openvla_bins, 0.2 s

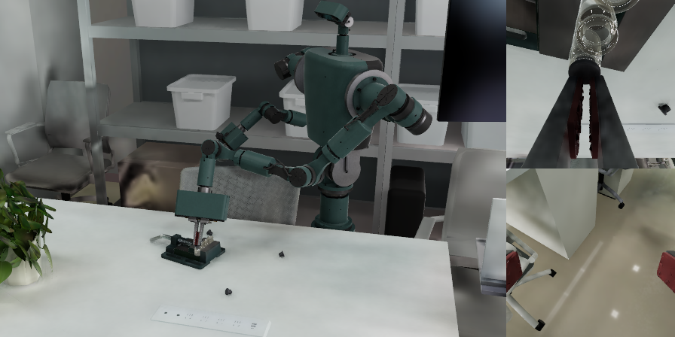R -159 -59 2373, -74 67 -1, -30 -32 90, 86. L -163 213 1738, -12 99 -12, 97 9 -23, 3. Camera 870, 0 -94 -34

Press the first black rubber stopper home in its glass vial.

128 128 128 128 128 128 255 128 128 128 128 128 128 93
